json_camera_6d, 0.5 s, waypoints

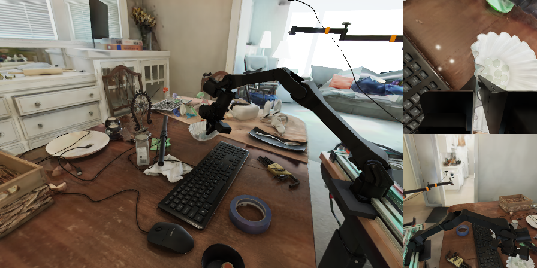R 28 -7 852, -40 80 44, -42 -59 69, 1. Camera 411, 6 -91 -42
{"arm": {"position": [0.028, -0.007, 0.852], "rotation": [-0.815, -0.090, -0.572, -0.420, -0.588, 0.691], "gripper": 0.001}}

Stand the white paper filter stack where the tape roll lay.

{"arm": {"position": [0.028, 0.012, 0.872], "rotation": [-0.802, -0.081, -0.592, -0.442, -0.585, 0.680], "gripper": 0.000}}
